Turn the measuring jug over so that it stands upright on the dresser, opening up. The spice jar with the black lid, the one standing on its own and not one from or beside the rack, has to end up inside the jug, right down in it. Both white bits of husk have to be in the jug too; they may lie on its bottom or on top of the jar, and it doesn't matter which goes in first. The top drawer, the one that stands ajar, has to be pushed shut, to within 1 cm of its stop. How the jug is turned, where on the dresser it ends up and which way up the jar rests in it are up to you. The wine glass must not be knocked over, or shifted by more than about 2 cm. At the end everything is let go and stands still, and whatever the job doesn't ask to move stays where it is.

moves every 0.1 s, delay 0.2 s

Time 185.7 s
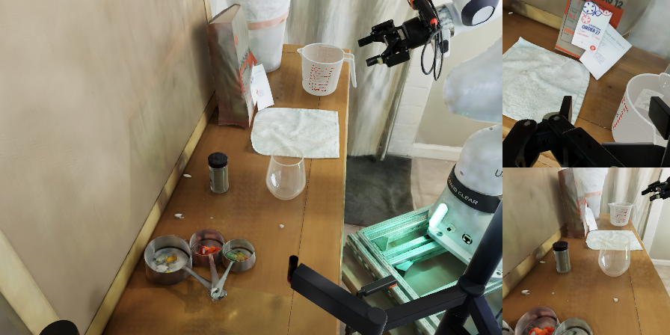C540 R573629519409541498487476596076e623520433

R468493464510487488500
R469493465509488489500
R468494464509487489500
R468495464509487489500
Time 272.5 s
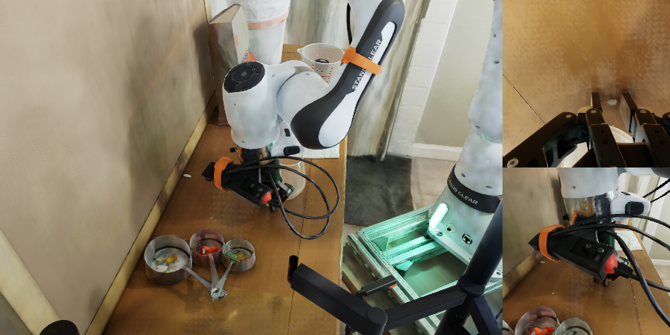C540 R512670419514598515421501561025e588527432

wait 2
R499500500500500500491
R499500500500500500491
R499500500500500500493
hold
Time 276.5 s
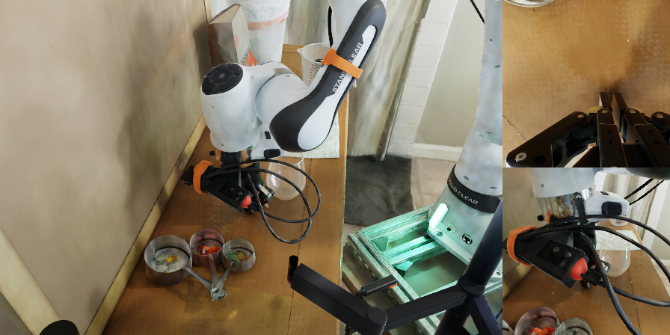C540 R501670415512598515420501559008e582530432

R497501498
R499499496
R500497497
R501496498
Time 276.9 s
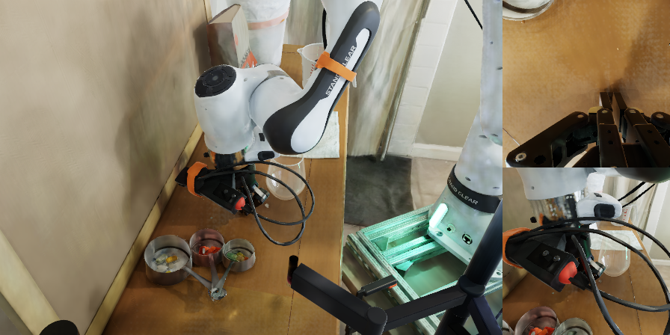C540 R499670415512598516420500560008e580531431

R502497499500502498516
R503498499500502498516e501498493
R504498498500501498513e501498493
R504498498
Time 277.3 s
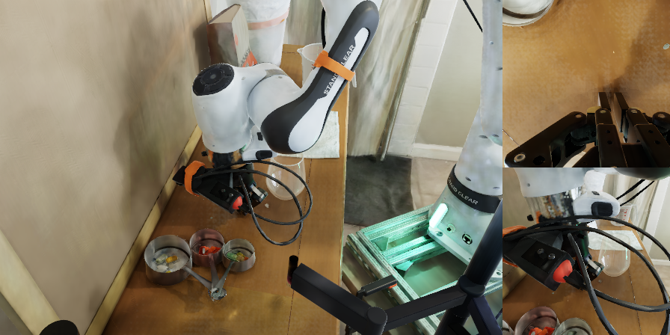C540 R498670415512598516420500560015e580531431

R504497499
R504497500
R503497502
R503498502
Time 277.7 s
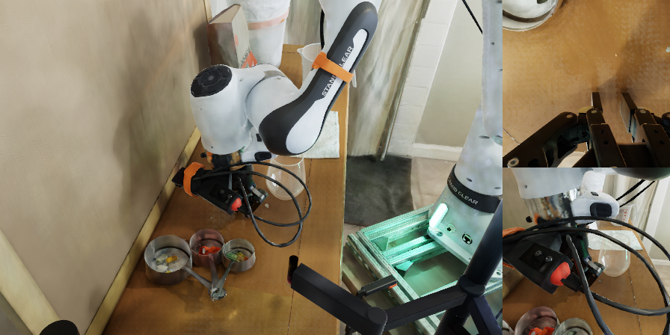C540 R498670414513598515421501561024e579531430

R502498501
hold
hold
R502501500
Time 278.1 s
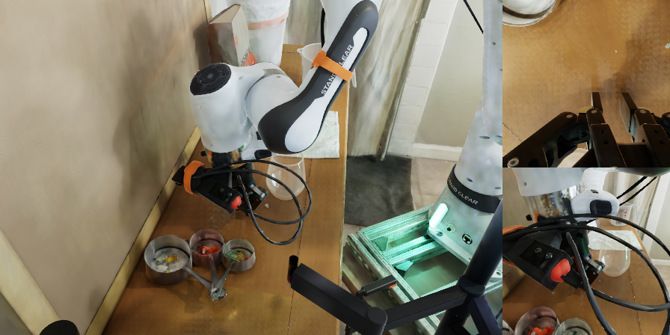C540 R498669415514598515421501561024e580531429

R502501500
R502501500
hold
hold
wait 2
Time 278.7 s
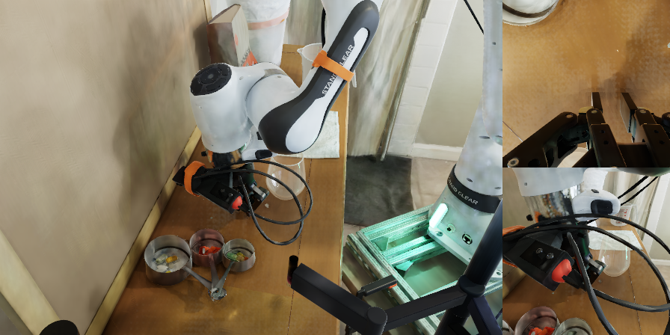C540 R499669414514598515421502561024e580531429

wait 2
R510500502
R518500504
R518499505
R518499506
R517498507
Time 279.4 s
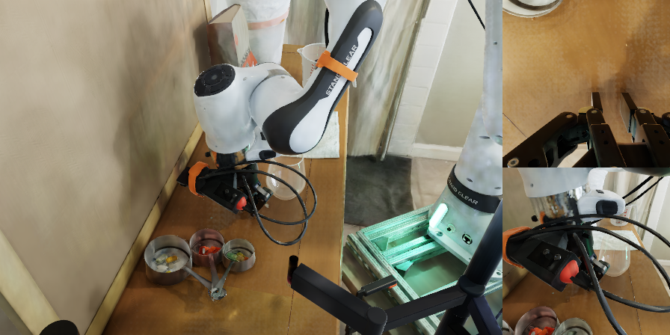C540 R502669415515598516421502561024e581530428

R515499507
R513499506
R509499504
R506500504
